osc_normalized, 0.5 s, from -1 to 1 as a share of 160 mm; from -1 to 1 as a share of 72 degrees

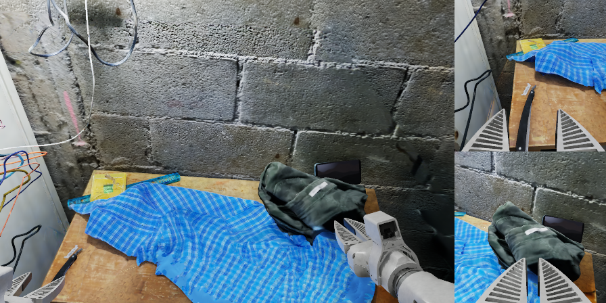R 563 -247 185, 84 23 -49, 33 -94 12, 16. L 422 414 88, 80 -3 -60, -4 -100 0, 69. Camera -12 -16 917, 73 5 -68, 8 -100 2

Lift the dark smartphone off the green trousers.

[0.362, 0.061, 0.022, -0.010, 0.072, 0.031, 0.82, 0.002, 0.009, -0.005, 0.001, 0.001, 0.000, -0.16]
